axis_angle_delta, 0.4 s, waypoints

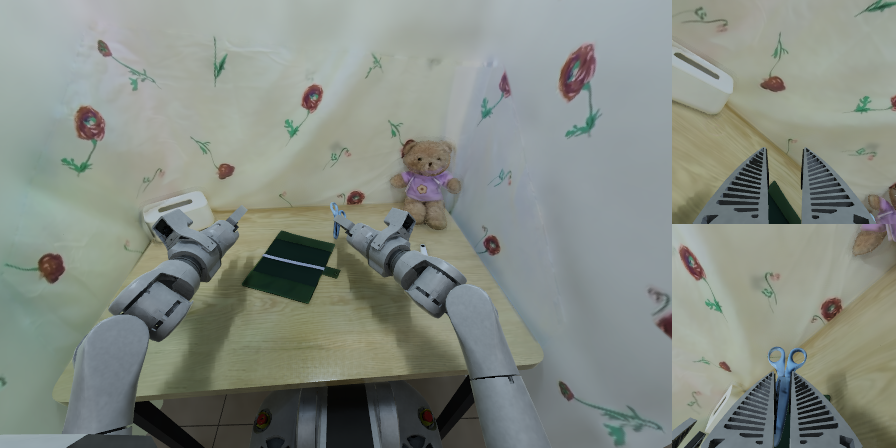R 461 6 123, 85 46 -26, 10 -63 -77, 19. L 445 277 158, 97 -4 -26, 15 -73 66, 45. Base. Camera -112 24 578, 78 -1 -63, -1 -100 -1

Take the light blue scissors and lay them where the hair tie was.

right position: -0.1 0.7 0.5; rotation: 0.98 -0.14 0.14 9.6; gripper: 0.0
left position: -1.8 -3.8 0.0; rotation: -0.84 -0.06 -0.54 10.2; gripper: 4.6
base: 0.0 0.0 0.0
